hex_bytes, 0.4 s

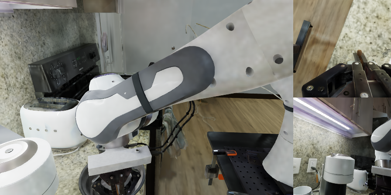R -73 463 323, 9 94 -32, -96 0 -28, 7. Camera 491, 0 41 91, 100 0 0

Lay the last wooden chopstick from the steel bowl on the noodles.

8DD80057C7FF5EB802FFF
